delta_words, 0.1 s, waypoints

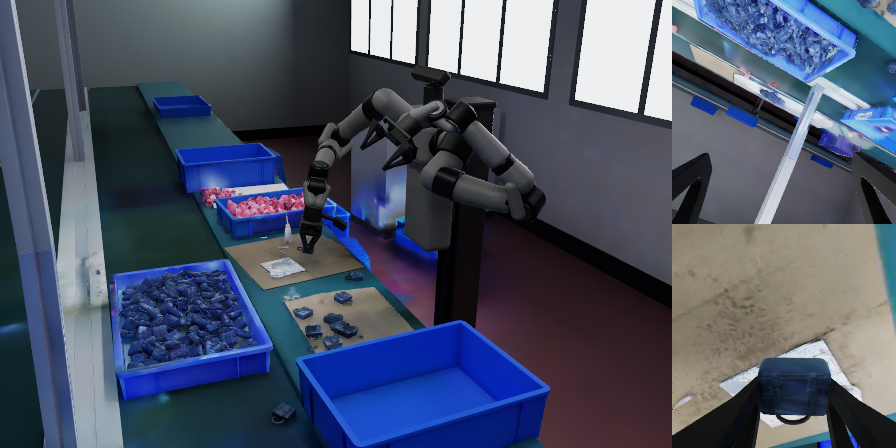R -88 746 1837, -16 99 -7, 3 -6 -100, 40. L 100 391 1576, -75 61 -26, 58 41 -70, 89. Camera 817, 0 34 94, 100 0 0

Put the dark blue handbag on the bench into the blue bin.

R left 48 up 17 near 43 tipnear 3 ccw 3 tipleft 6 close 18 L close 1
